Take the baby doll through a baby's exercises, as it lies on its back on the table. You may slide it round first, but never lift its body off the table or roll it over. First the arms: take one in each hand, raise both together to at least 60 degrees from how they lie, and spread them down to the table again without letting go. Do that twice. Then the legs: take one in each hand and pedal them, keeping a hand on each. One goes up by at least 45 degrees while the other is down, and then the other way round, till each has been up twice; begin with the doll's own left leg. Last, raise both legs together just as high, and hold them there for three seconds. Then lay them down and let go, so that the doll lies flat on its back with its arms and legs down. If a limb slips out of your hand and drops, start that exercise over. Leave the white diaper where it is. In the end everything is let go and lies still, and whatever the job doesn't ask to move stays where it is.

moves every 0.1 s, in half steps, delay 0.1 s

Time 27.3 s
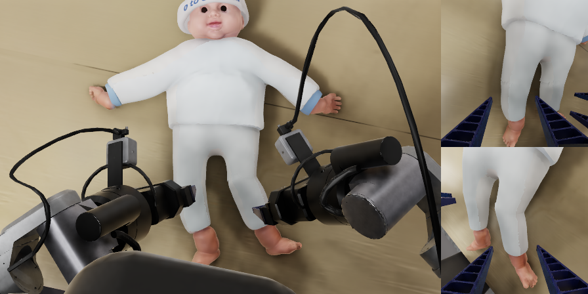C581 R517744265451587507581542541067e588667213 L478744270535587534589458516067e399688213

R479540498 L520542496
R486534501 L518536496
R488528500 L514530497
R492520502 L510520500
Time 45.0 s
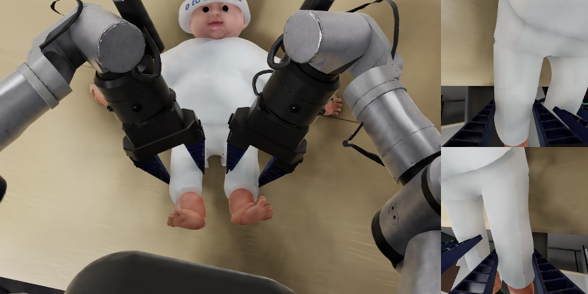C581 R505731272461577450590519460046e554657256 L483736274536577447592482536053e414671268

hold
hold
hold
hold
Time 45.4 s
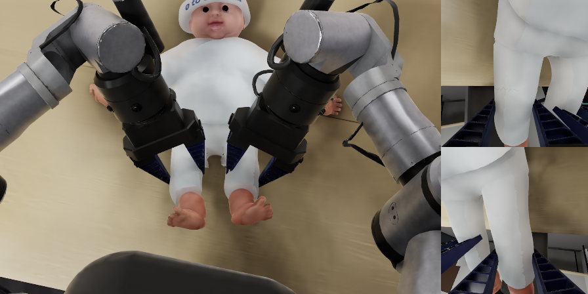C581 R505731272461577450590519460046e554657256 L483735274536577447592482536053e414671268

hold
hold
hold
hold
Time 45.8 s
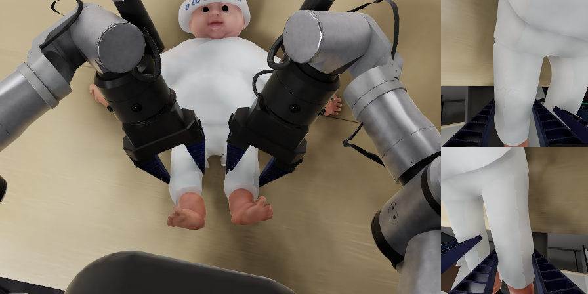C581 R505731272461577450590519460046e554657256 L483735274536577447592482536053e414671268

hold
hold
hold
hold
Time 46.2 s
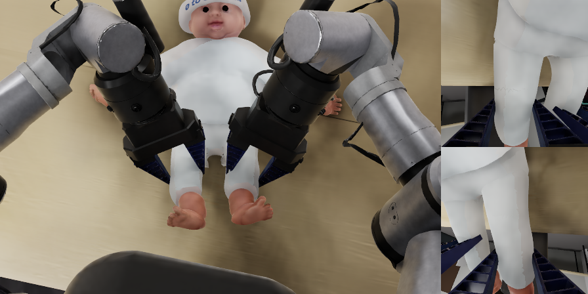C581 R505731272461577450590519460046e554657256 L483735274536577447592482536053e414671268

hold
hold
hold
hold
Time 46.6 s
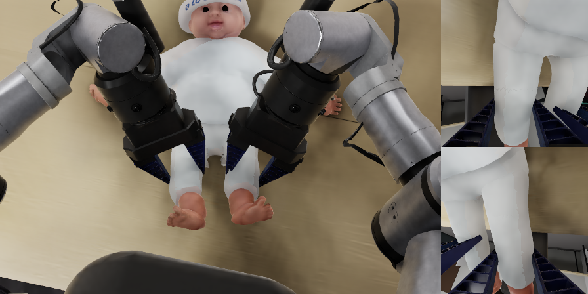C581 R505731272461577450590519460046e555657256 L483735274536577447592482536053e414671268

hold
hold
R500504498506500501500 L499504496506500501500
R499508494511500502500 L499508494512500500500
R498520482523500501500 L499516486522500498500
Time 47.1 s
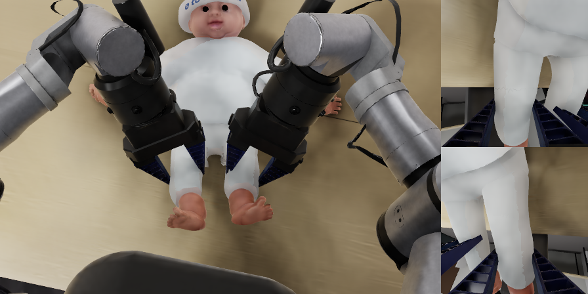C581 R505732272461579452590520460046e558658254 L483736274535579449592481535053e412672267

R499528476533498501500 L500524482532502496500
R498530470537494503500 L501526475536504495500
R496532468537496503500 L500528478538504496500
R494534471537496503500 L500530480538504496500
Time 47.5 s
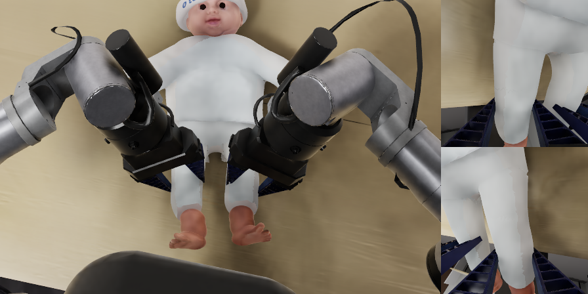C581 R505738269461588472590529467046e572660245 L483741271537588469591472529053e403674261

R494536473535494503500 L502530481536504495500
R495536475535494503500 L501532484536504495500
R493536477535496501500 L501532485536504497500
R494536481533496501500 L502530487534502497500
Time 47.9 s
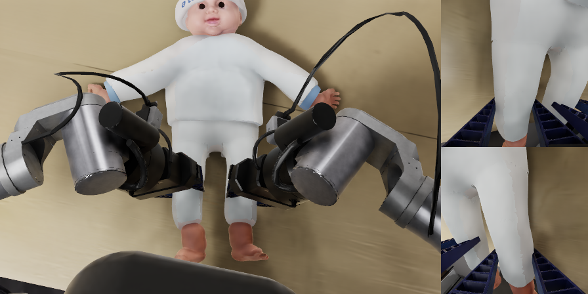C581 R505746266461592498590538479046e581662233 L483747269539592494591463517053e396677252

R492532483527494503500 L502528491530502498500
R493524485519496502500 L502520491520502498500
R495520487515498501500 L505516493516502497500
R496518491515500501500 L505514497516502497500
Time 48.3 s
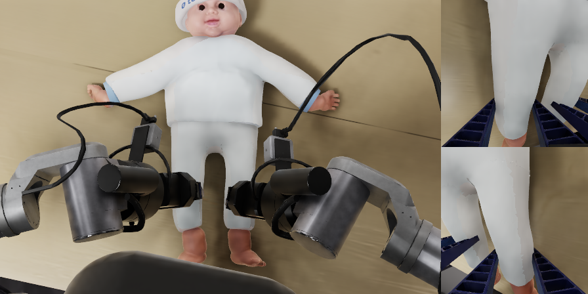C581 R505752265461591515591541489046e584666224 L483753269539591513591460507053e393680244

R496516493512500500500 L504512497514502497500
R496512491508498500500 L504510497510500498500
R494512493506498501500 L504510497510500498500
R494510493504498501500 L504508497508500498500
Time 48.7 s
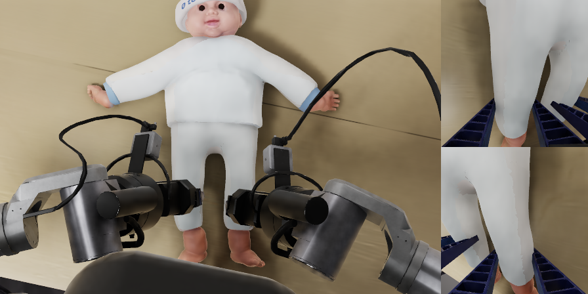C581 R505755265461589524591541494046e585668219 L483755269540589521591458502053e392681239

R494510493506500501500 L504508497506500499500
R494510493508500500500 L504510499508502498500
R492508491 L502510500508502498500
R492506491 L502506498
